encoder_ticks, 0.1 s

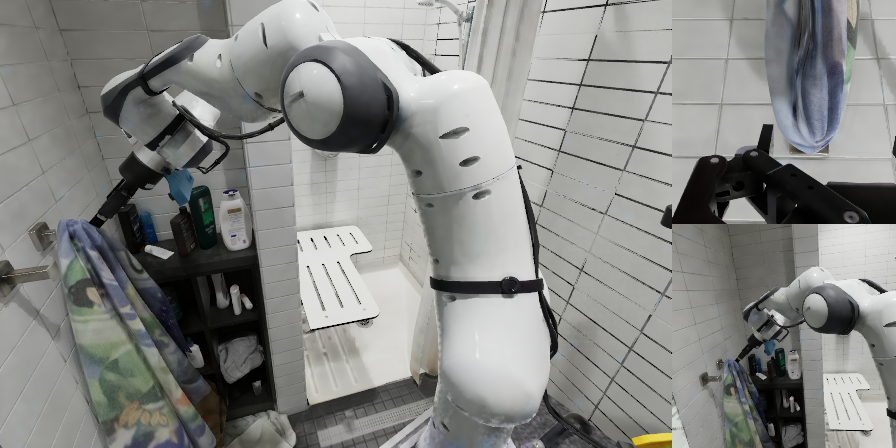R joints 25 22 -3 -94 59 138 -86, 688 378 332, 26 70 -67, -94 35 0, 85. Camera -130 345 654, 71 -52 -47, -59 -81 0
2328,2301,2010,973,2714,3616,1065,85

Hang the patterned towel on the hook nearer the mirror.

2319,2310,2016,998,2731,3597,1052,85
